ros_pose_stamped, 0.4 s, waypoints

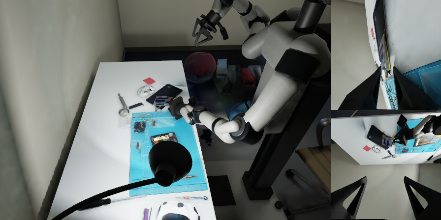R 284 -256 353, 58 -1 -81, 3 100 0, 89. L 402 -187 23, 52 -74 -42, -24 35 -91, 30. Camera 456 667 762, -3 -74 -67, -100 4 0
right_pose: {position: {x: 0.2838, y: -0.2559, z: 0.3531}, orientation: {x: 0.014, y: 0.952, z: -0.003, w: 0.304}}
right_gripper: {position: 0.0892}
left_pose: {position: {x: 0.4024, y: -0.1873, z: 0.0230}, orientation: {x: -0.254, y: 0.805, z: -0.512, w: 0.162}}
left_gripper: {position: 0.0296}

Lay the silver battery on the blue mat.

left_pose: {position: {x: 0.4088, y: -0.1973, z: 0.0248}, orientation: {x: -0.256, y: 0.805, z: -0.511, w: 0.160}}
left_gripper: {position: 0.0000}
